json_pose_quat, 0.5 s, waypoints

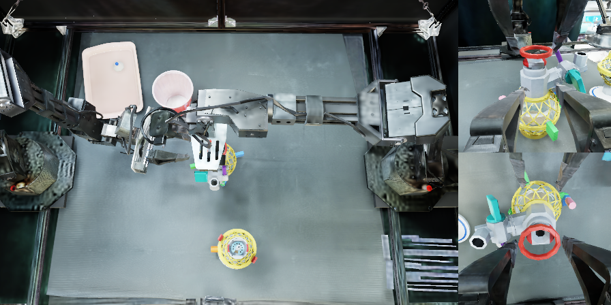R 20 9 167, 0 -1 -100, 100 -6 0, 49. L 29 74 129, -19 -98 4, -98 20 6, 29. Camera -207 -15 934, 27 -1 -96, 0 -100 1
{"right": {"position": [0.020, 0.009, 0.167], "rotation": [0.002, 0.729, 0.685, -0.005], "gripper": 0.049}, "left": {"position": [0.029, 0.074, 0.129], "rotation": [0.571, 0.456, -0.521, 0.441], "gripper": 0.029}}

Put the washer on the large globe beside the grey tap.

{"right": {"position": [0.022, 0.010, 0.161], "rotation": [-0.001, 0.730, 0.683, -0.003], "gripper": 0.043}, "left": {"gripper": 0.030}}
